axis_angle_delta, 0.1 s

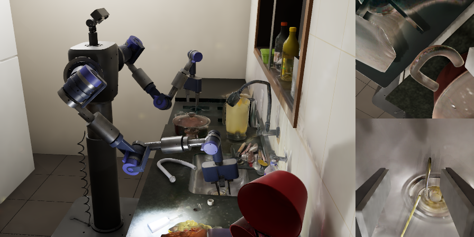R 619 -289 -59, 18 16 -97, -98 -1 -19, 41. L 417 471 138, 2 1 -100, 67 -74 0, 90. Camera 557 -1774 842, -10 93 -34, 99 10 0

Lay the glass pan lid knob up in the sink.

right position: -0.9 1.1 5.1; rotation: -0.13 -0.47 0.88 7.2; gripper: 4.0
left position: 0.1 -0.3 0.0
